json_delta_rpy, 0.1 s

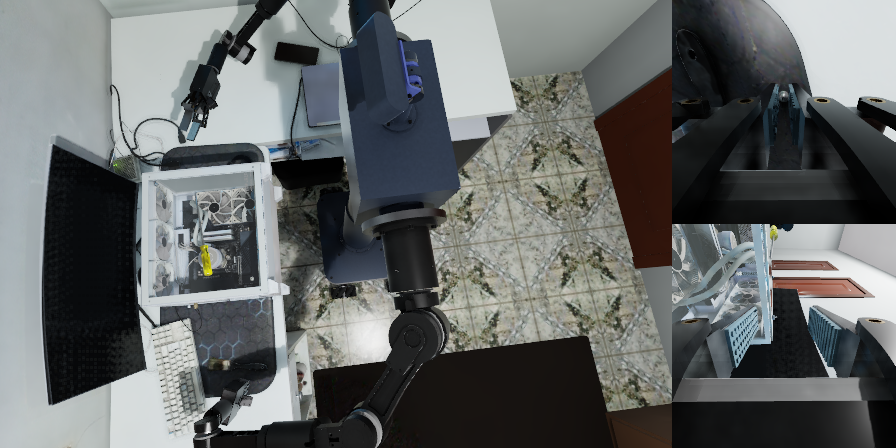R 533 -223 279, 36 93 6, -2 -5 100, 48. L 485 564 3, -1 -1 -100, 37 93 -1, 9. Camera 152 318 1271, -2 -21 -98, -99 12 0

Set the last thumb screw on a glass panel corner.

{"right": {"grip": 0.59}, "left": {"position": {"x": 17.9, "y": -25.1, "z": 24.4}, "rotation": {"roll": -1.9, "pitch": -0.1, "yaw": 0.1}, "grip": 0.00}}
